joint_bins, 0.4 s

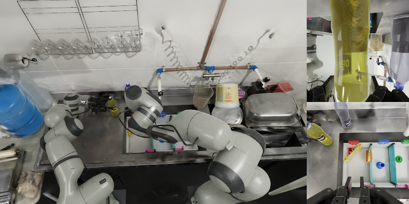R joints 18 -3 26 -123 -14 132 51, 444 79 314, 31 0 -95, 0 -100 0, 20. L joints 33 71 -19 -63 -52 74 -49, 633 270 139, -16 -99 0, 99 -16 0, 74. Camera -122 16 1250, 56 -3 -83, -5 -100 0

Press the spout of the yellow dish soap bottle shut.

128 128 128 128 128 128 128 228 128 129 128 129 127 127 127 250
